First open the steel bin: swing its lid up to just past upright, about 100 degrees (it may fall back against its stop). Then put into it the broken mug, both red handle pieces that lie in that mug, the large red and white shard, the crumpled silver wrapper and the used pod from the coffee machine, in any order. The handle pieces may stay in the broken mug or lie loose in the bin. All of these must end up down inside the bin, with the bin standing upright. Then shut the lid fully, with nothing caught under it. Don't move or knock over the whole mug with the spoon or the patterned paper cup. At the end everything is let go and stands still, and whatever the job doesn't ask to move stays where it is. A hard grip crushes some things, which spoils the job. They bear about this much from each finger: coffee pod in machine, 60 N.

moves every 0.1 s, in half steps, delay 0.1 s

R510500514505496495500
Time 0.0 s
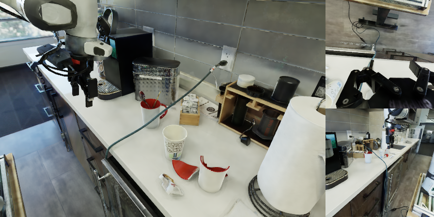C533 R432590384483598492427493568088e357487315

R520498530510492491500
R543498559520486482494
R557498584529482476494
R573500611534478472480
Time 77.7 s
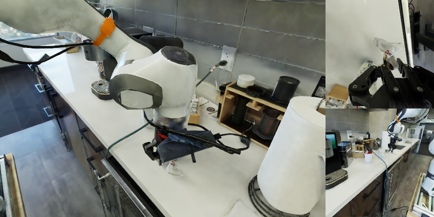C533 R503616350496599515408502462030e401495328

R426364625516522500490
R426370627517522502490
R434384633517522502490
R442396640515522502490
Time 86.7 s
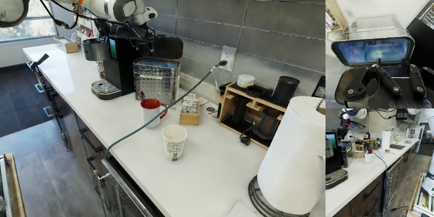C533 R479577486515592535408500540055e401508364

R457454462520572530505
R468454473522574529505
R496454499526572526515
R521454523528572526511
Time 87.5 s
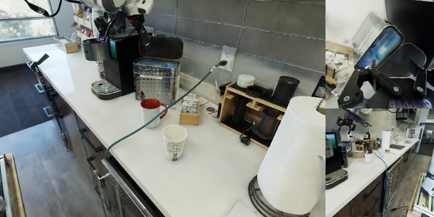C533 R480563481522587544462466586080e394500358

R563486605537572509500
R563492605536572505500
R561500606533568501500
R562506608532566502500
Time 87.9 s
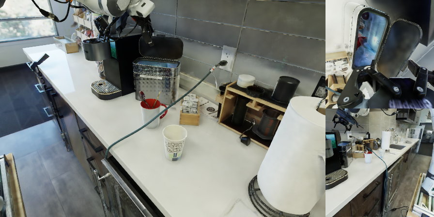C533 R489560490534580549498449586083e395505364

R558524601525548500500
R554538593515530496500
R546542579509514496500
R538536566507508494500
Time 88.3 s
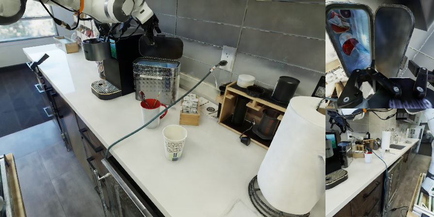C533 R495564499544577547519441578083e397513373

R527520555505504495500
R516508545505502495500
R510500539503500495500
R507498533
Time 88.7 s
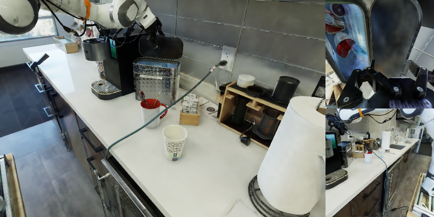C533 R499567503545576547520440577083e399519377

R504500530
R503504528
R503502526
R502494522
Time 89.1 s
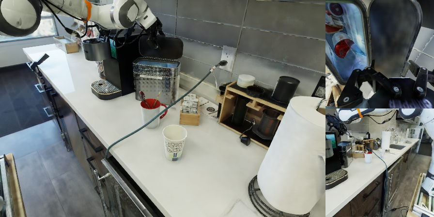C533 R499569504546575547520440577083e400520378

R500484516
R499480511
R497482503
R498490499
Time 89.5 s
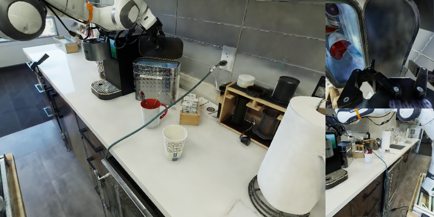C533 R500568507547574548519439577083e401523380

R499498496
R498502494
R498504494
R498504494
R498504494
R498504494
R498504494
R498502494
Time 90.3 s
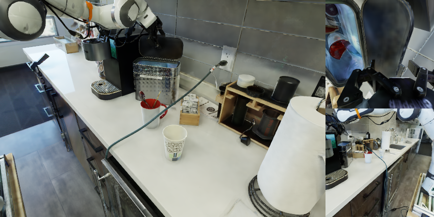C533 R500567507547574548519439577083e401523380

R499500496
R497498497
R498496499
R498496499
R498496499
hold
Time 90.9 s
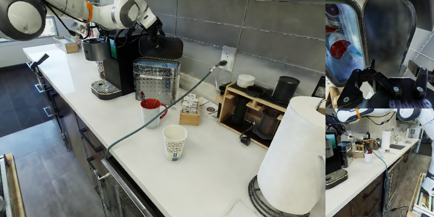C533 R500568507547575547519439577083e401523380

hold
hold
hold
hold
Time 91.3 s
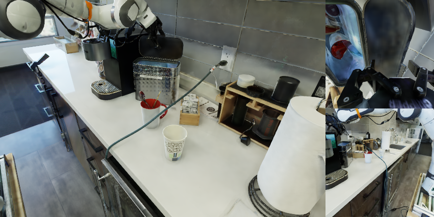C533 R499567506547575547520439577083e401522379

hold
R497502490502500499495
R494504477502500499495
R488498462502498501484
R481492451501498504488
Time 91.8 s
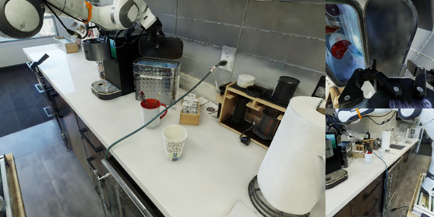C533 R499568505547574548519438576076e400520378

R474480443504492507472
R469474438507488513481
R465484429511482520474
R462496421512478524484
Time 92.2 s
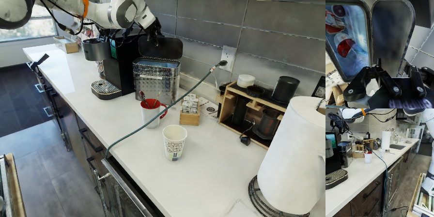C533 R497565499543574552519437575050e399513372

R464516419515474525491
R466530420517474524500
R473542431516478521500
R480550441513482517500
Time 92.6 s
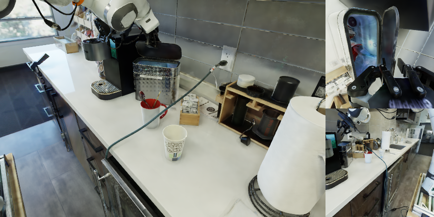C533 R492567489526574561518434573036e400506361

R486550456509490510500
R491548467510494506500
R493542475509498502500
R496540476507500502500
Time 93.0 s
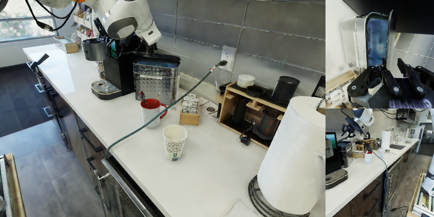C533 R490575482518573566517432571036e401503356

R498532476506500500500
R500526477506502500500
R502518477506502500500
R504514474506502500500
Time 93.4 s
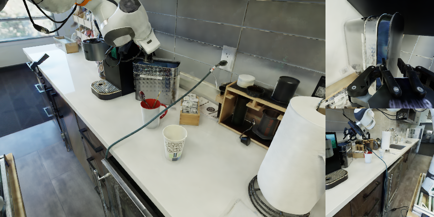C533 R488581479517572567516431570036e402503354

R504510474
R505510474
R503498464
R500490454
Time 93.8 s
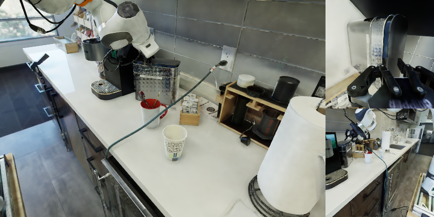C533 R487583476517572568516430570036e401502353

R499464442502504501507
R495444433502504501507
R491426434502502501525
R485416436501500504520
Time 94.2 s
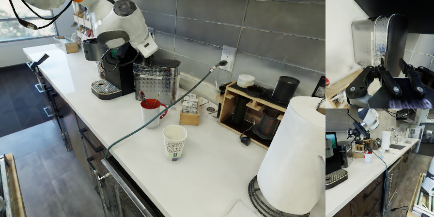C533 R487579469519571567516430570044e398498349

R485416444502500506534
R489422449502502506524
R493438458502504506523
R497452466502504508514
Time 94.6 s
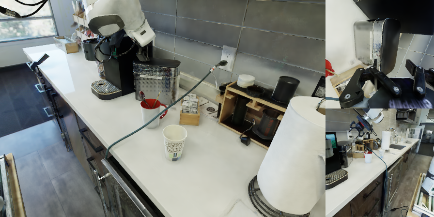C533 R485567462519571567514430570078e390493343

R500472475502504508505
R506486484502504508500
R508494490502504508500
R509498494502502508500
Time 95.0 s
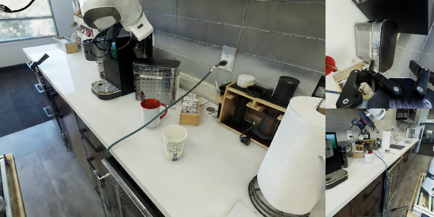C533 R483563460519572567515430570088e386491341

R511496493502502508500
R511494495502502506500
R512492497503502505500
R507490502
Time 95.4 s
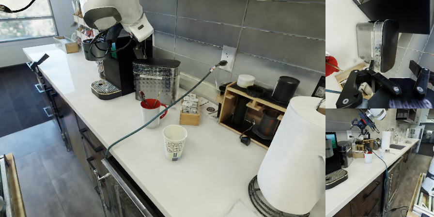C533 R484564458518572567516431571088e386491341

R504490507
R503492510
R502496508
R502500506
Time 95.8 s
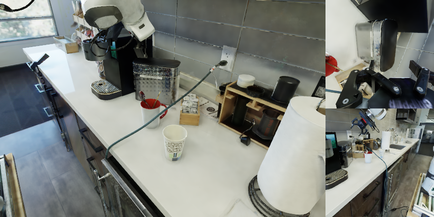C533 R484562458517572568518430570088e386491341

R502504506
R501504504
R501504504
R501504504
R501504504
R503502503
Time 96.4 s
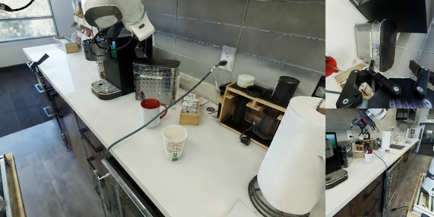C533 R484562458517572568518430569088e386491341

R505502503
R504500501
hold
hold
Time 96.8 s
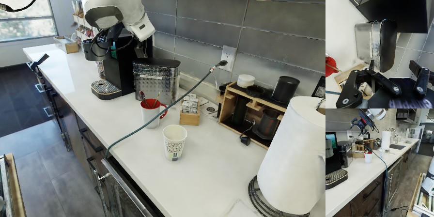C533 R484563459517572568518430569088e387491341

hold
hold
hold
hold
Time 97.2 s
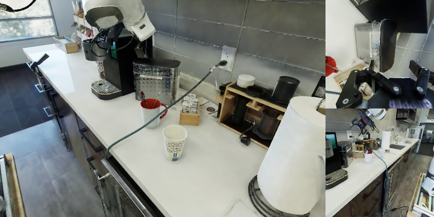C533 R484563459517571568517430569088e387491341

hold
hold
hold
hold
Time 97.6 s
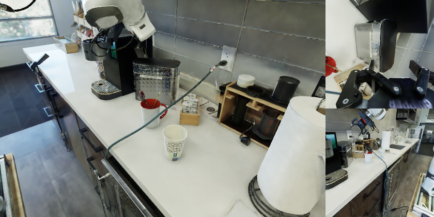C533 R484563459517571568517430569088e387491341

hold
hold
hold
hold
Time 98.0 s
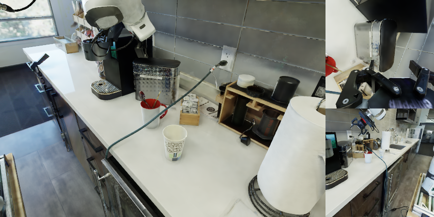C533 R485563459517571568517430569088e387491341

done
